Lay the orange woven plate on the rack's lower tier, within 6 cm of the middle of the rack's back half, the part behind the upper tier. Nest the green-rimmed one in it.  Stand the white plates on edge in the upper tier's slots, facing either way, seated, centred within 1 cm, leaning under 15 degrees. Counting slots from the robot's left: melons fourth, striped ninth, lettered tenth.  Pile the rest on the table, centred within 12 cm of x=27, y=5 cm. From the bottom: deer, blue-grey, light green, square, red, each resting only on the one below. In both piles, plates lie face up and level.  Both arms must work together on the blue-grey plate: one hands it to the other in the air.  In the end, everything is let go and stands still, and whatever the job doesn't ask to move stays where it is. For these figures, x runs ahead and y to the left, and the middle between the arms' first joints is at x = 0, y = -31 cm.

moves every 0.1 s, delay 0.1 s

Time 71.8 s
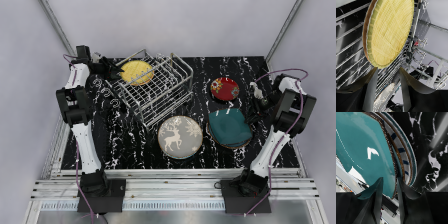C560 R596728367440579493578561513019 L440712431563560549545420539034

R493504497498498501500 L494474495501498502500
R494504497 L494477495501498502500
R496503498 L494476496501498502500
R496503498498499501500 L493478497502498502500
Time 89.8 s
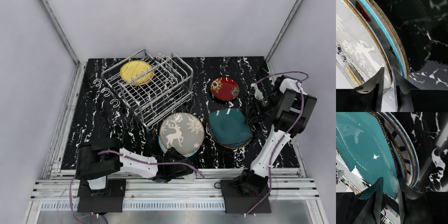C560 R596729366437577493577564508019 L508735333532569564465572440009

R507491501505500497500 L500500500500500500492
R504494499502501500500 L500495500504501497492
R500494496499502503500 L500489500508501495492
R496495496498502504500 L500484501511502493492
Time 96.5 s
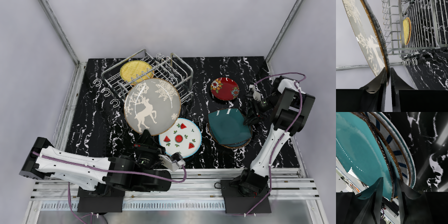C560 R596732366436576490576565508019 L481672329525520595511597477005

R503504500 L454489515505486502496
R503504500 L452494514504486502496
R503504500 L446498516503484502496
R503504500 L454497513504487504496
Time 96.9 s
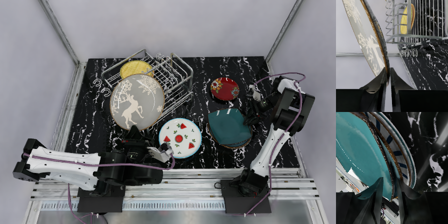C560 R596732366436576490576565508019 L471671333517520597521595477005

R503504500 L453504511503486506496
R503504500 L453513510502486508496
R503504500 L448520510500484510496
R503504500 L457516508501487511496
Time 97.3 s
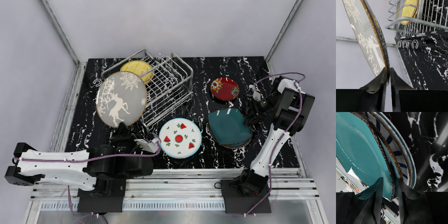C560 R596732366436576490576565508019 L460671336507520598533592479005

R503504500 L459519506499487510496
R503503500 L461525504497487509496
R502503500 L457534504494484510496
R502503500 L465528502494488511496
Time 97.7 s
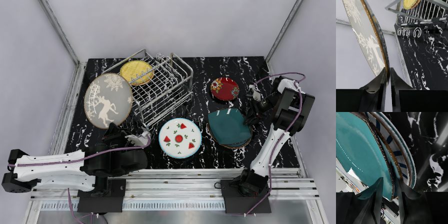C560 R596732366436576489576565508019 L448678339492521597541590484005

R502503500 L469532500492489510496
R502503500 L471538499490490510496
R502503500 L468547498488487509496
R502503500 L474539498489490509496
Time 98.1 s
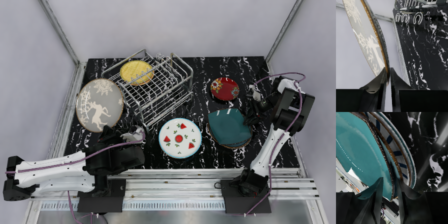C560 R596732366436576489576565508019 L440687339481526595543589484005

R502503500 L479539496489491507496
R502503500 L481542496489491506496
R502503500 L478549495487489506496
R502503500 L480542495488491507496
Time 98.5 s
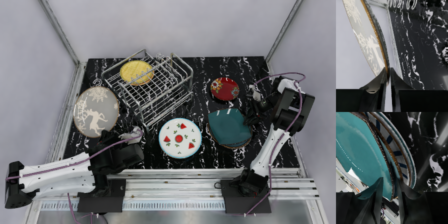C560 R596732366436576489576565508019 L436697340473532591547587483005

R502503500 L482543494487492507496
R502503500 L484542493488493506496
R502503500 L482544492488492507496
R502503500 L482540491487493507496
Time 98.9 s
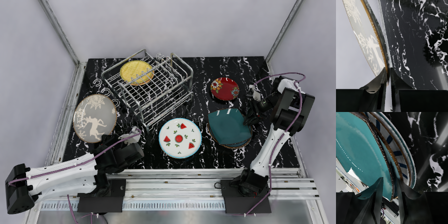C560 R596732366436576489576565508019 L433708339468538586550585481005

R502503500 L484534492488494507496
R502503500 L485528492490495506496
R502503500 L485525491491496507496
R502503500 L485522491490496508496
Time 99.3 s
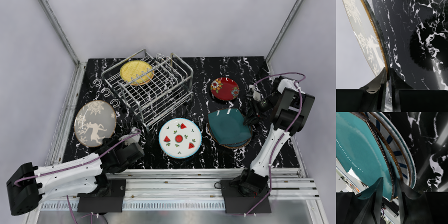C560 R596732366436576489576565508019 L432715339465542583553583480005

R502503500 L484520490490496509496
R502503500 L484518490491496509496
R502503500 L483518490491497509496
R502503500 L483518489490497509496
